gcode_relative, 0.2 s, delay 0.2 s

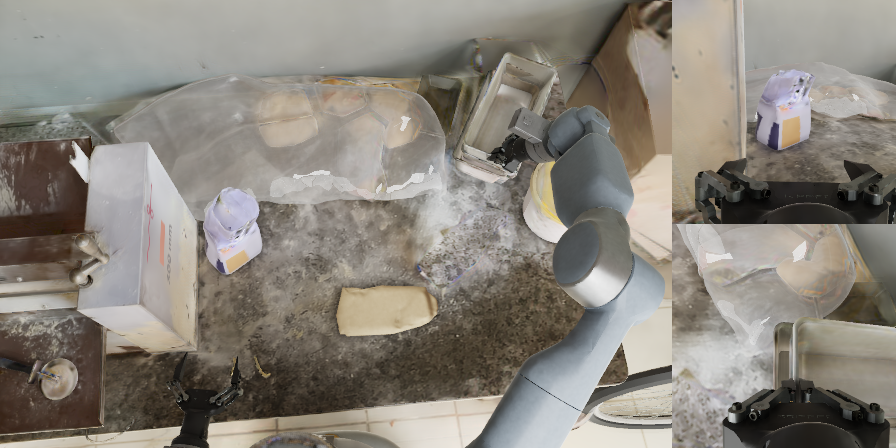R 684 -429 150, 37 25 -89, 84 -50 22, 5. L 306 200 105, 95 -17 -24, -17 -99 2, 103. Camera 75 -48 1272, 39 -2 -92, -8 -100 -1

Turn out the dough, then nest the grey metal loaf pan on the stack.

T1 G91 G1 X0.0 Y0.0 Z0.0 A0.0 B0.0 C0.0 S18.2
